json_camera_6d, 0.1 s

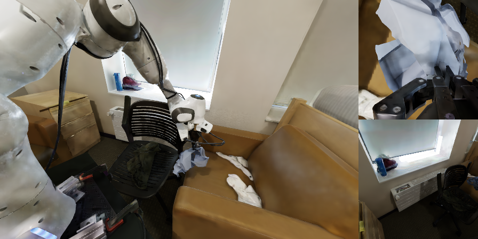R 94 182 744, 1 85 53, -21 -51 83, 9. Camera 458, 7 -87 -48
{"arm": {"position": [0.094, 0.182, 0.744], "rotation": [-0.977, 0.124, -0.172, -0.212, -0.514, 0.831], "gripper": 0.009}}

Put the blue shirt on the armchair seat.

{"arm": {"position": [0.133, 0.186, 0.760], "rotation": [-0.992, 0.091, -0.088, -0.124, -0.555, 0.822], "gripper": 0.000}}
